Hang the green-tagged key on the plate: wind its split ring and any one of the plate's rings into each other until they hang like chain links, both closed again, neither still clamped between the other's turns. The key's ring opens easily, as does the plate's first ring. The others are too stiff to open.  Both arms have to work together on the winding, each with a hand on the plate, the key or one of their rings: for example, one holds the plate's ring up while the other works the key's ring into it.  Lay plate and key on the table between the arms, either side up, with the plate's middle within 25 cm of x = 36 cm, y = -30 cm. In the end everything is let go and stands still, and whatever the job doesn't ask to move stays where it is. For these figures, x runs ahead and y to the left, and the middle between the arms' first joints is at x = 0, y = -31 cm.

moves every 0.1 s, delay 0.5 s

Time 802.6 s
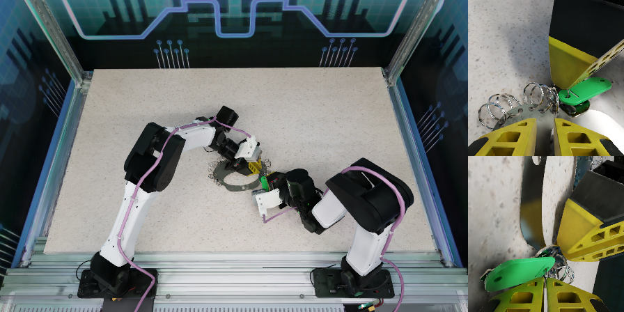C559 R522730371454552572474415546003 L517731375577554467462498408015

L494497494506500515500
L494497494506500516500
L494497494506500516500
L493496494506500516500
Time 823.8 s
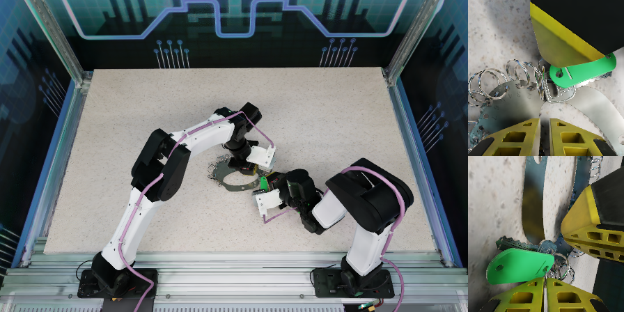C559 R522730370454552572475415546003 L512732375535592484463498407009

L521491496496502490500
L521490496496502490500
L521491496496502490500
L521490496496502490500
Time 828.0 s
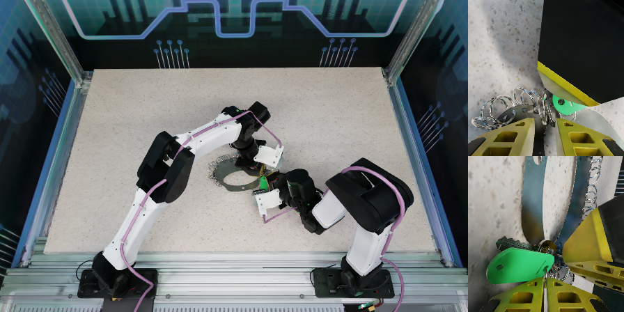C559 R522730370454552572474415546003 L517730373536591483461498408018

L500501499499500500495
L500501499499500500495
L500501499499500500492
L500499500500500500493
L500498500500500499495
L500498500500500499495
hold
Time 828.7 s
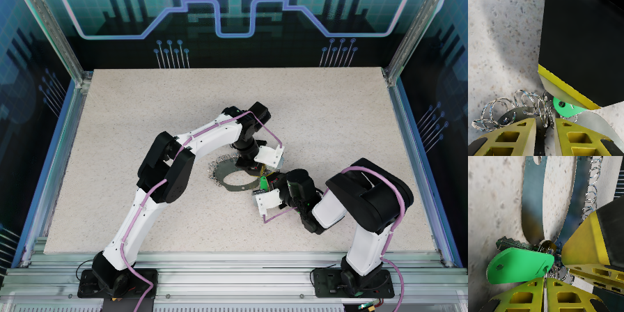C559 R522730370454552572474415546003 L518730373537591483461498408014

hold
hold
hold
L500498500500500500505
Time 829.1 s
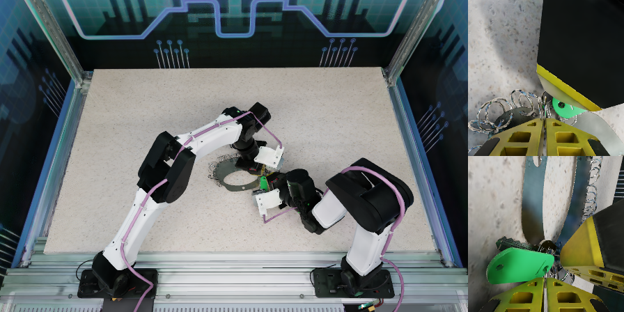C559 R522730370454552572474415546003 L518730373536591482461498408003

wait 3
L503497500499501496500
L507496501499502492500
L507496501498502489500
L508495499496503486500
L507495498496503485500
R498500499 L505495499496503485500
R498500499 L505495499497503485500
L505495499498503486500
L505495499498503486500
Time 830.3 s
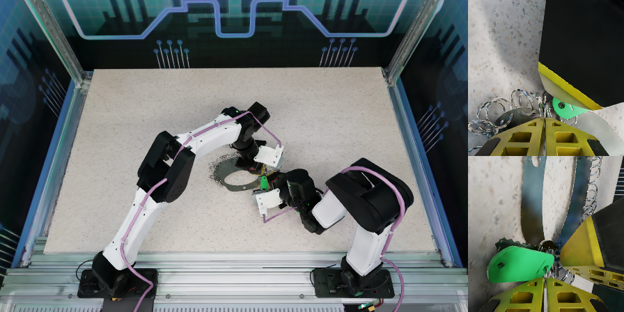C559 R523730371455552572475415546003 L518731374540590481461498408003

L504495499498503486500
L504495499498503486500
L504494499498503486500
L504494498498502486500
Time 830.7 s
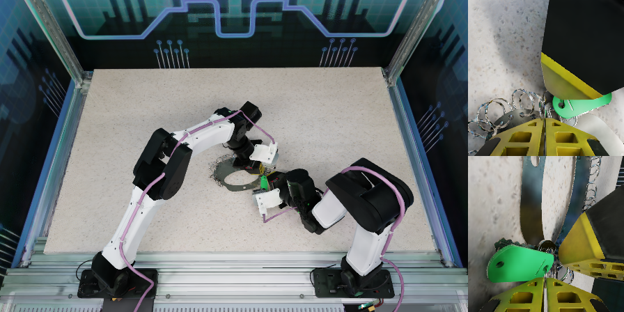C559 R523730371455552572475415545003 L518731374550583476462497408003

L504494498498502486500
L504494498497502486500
L504494498497502486500
L504494498497502485500
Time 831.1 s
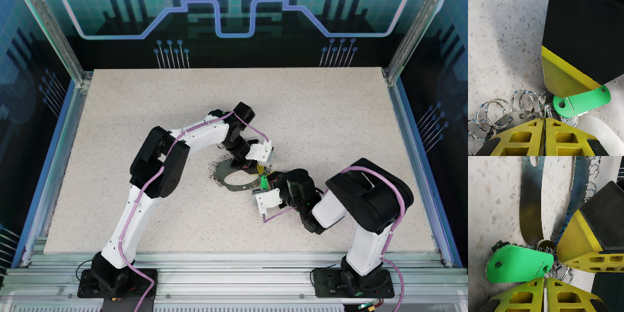C559 R523730371455552573475415545003 L518731374559576473461497408003

L504494498496502485500
L504494498496502485500
L504494498495502484500
L505494497495502483500
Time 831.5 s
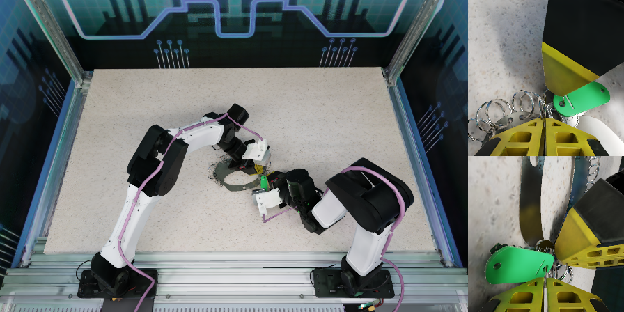C559 R522730371455552572475414545003 L518731374566569470461497408003

L505495497494503483500
L505496497493502484500
L504497497493502484500
L503499496494502487500
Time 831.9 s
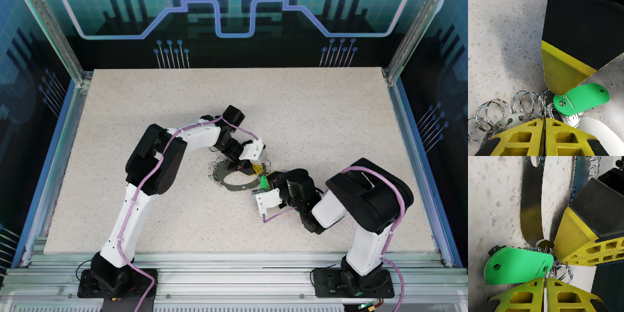C559 R522730371454552572474414545003 L518732374572562469461498408003

L501502496494502490500
L501502496495502493500
L501502496496501494500
L501502496496501495500
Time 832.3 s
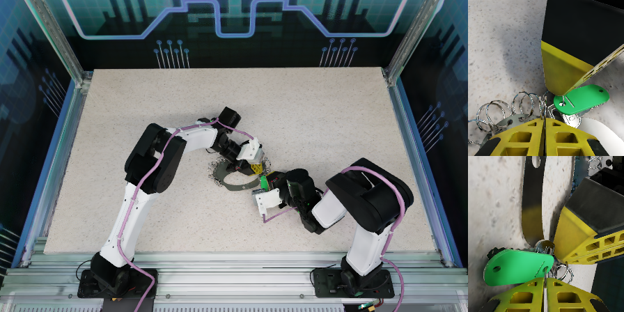C559 R522730371454552572475414545003 L518731374577555467461499408003

L501502496496501495500
L500502496496501495500
L500502496496501495500
L501502496496501496500
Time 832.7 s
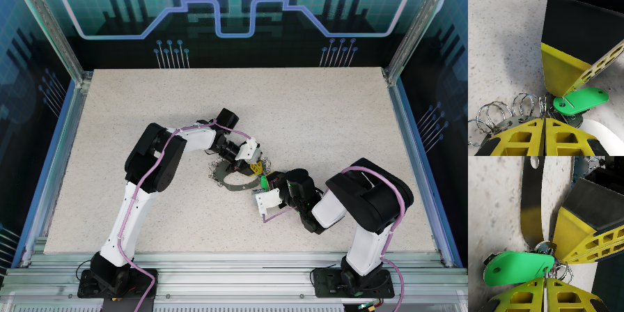C559 R522730371454552572475414545003 L518731374580550466461499408003

L500502496497501498500
L500502497497501499500
L499502498
L499502498
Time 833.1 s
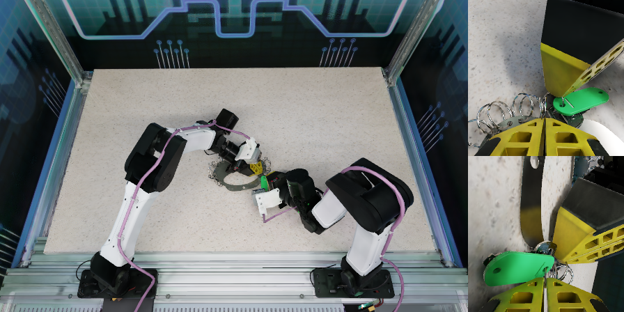C559 R522730371454552572475414545003 L518731374580548466461500408003

L499502498
L499502499
L499502499
hold
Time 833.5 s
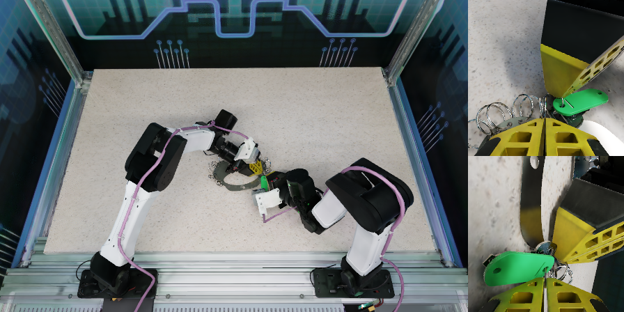C559 R522730371454552572475414545003 L518731374582545464460500408003

hold
hold
hold
hold
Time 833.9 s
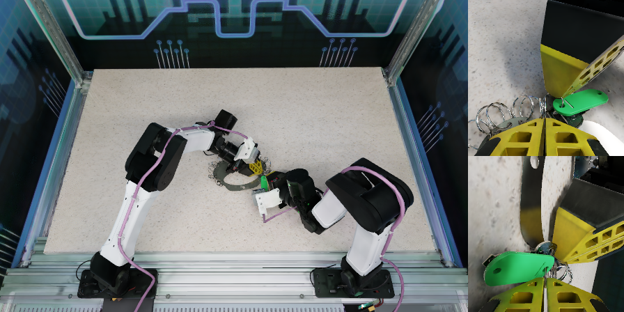C559 R522730371454552572475414545003 L518731374582544464460500408003

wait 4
L499501500500500501514
L499501500500500501513
L499502501501499501508
L499502501
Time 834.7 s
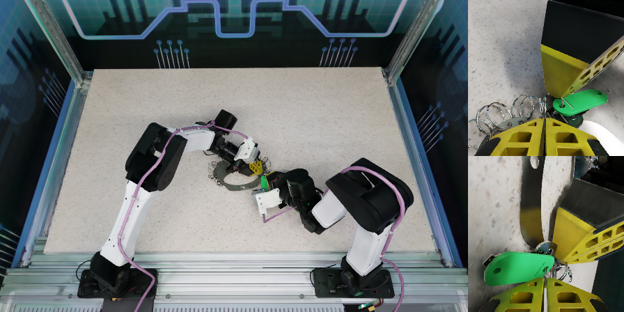C559 R522730371454552572475414545003 L518731374582544464460499408003

L499502501
L499502501
L497504500502499504500
L496506499502499507500
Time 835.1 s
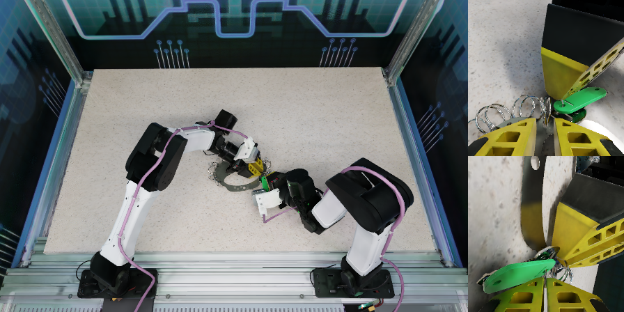C559 R522730371454552572475415546003 L518731373582543463460499408015

L495507500503499510500
L494506500504499513500
L494506500505499515500
L494505500506499516500
L494504500507499516500
L493504501507499517500
L493503501507499517500
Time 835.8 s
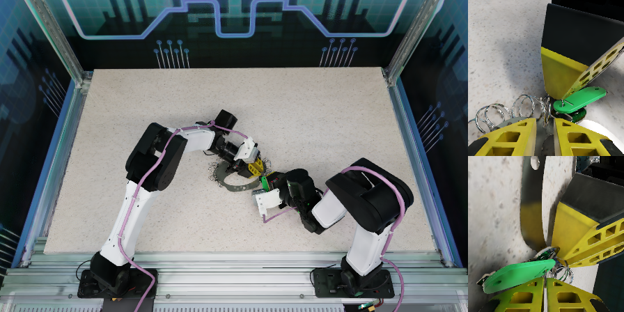C559 R522730371454552572475415546003 L518731373582544463460498409015

L493503501507499518500
L492502501508499518500
L492502501508499518500
L492501501509499517500
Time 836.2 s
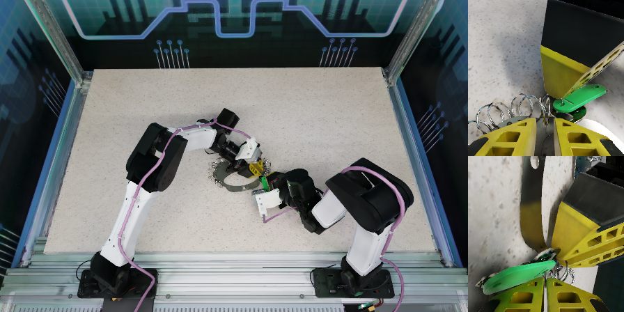C559 R522730371454552572475415546003 L518731373579549464460497409015

L492501501508499517500
L492500501508499517500
L492500501508500517500
L492499501508500516500
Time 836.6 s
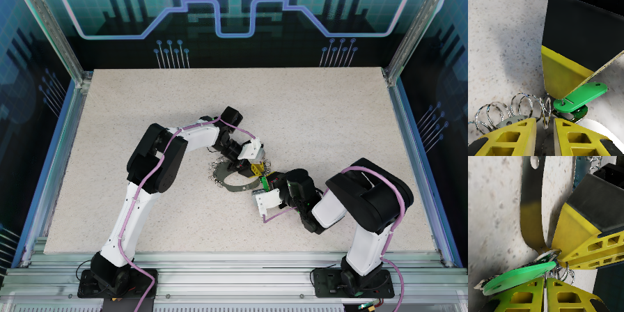C559 R522730371454552572475415546003 L518731373574557465460496408015

L492499501508499516500
L492498500508499516500
L492498500507499516500
L492497500507500516500
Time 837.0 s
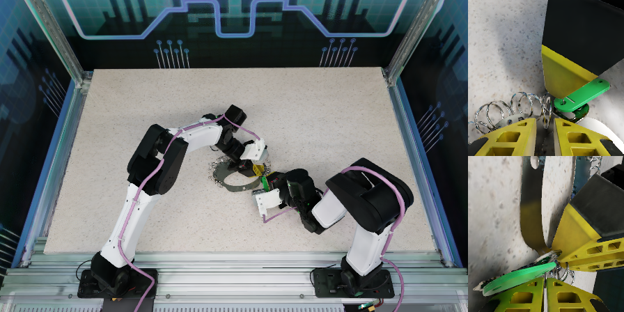C559 R522730371454552572475415546003 L518732373568566468461496408015

L492497500507499516500
L492497499506499515500
L493496499506499515500
L493496499506499515500
